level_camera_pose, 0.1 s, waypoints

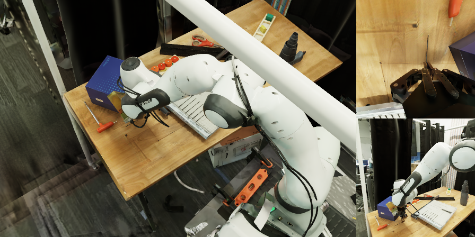R -167 1211 783, 0 100 1, -57 -1 82, 2. Camera 1234, -1 84 54, 100 1 0
R458803446500600501443499582002

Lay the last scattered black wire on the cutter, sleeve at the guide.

R458798446500600500443500582000
